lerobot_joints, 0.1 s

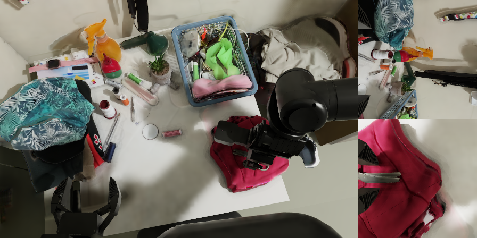R joints -88 -53 111 -127 -108 68 -34, 253 -198 54, 0 0 -100, 90 -44 0, 35. L joints 71 9 6 -148 8 -3 -5, 264 218 184, 95 -18 -25, -18 -98 2, 94. Camera 157 29 820, 30 -6 -95, -18 -98 0
{"right_j1.pos": -88.0, "right_j2.pos": -53.3, "right_j3.pos": 110.8, "right_j4.pos": -127.4, "right_j5.pos": -107.9, "right_j6.pos": 67.8, "right_j7.pos": -34.2, "right_grip.pos": 37, "left_j1.pos": 71.0, "left_j2.pos": 9.0, "left_j3.pos": 6.5, "left_j4.pos": -148.2, "left_j5.pos": 7.7, "left_j6.pos": -2.7, "left_j7.pos": -5.2, "left_grip.pos": 100}

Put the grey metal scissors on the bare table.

{"right_j1.pos": -88.0, "right_j2.pos": -53.3, "right_j3.pos": 110.8, "right_j4.pos": -127.3, "right_j5.pos": -108.0, "right_j6.pos": 67.8, "right_j7.pos": -34.2, "right_grip.pos": 31, "left_j1.pos": 71.0, "left_j2.pos": 9.0, "left_j3.pos": 6.5, "left_j4.pos": -148.2, "left_j5.pos": 7.7, "left_j6.pos": -2.7, "left_j7.pos": -5.2, "left_grip.pos": 100}
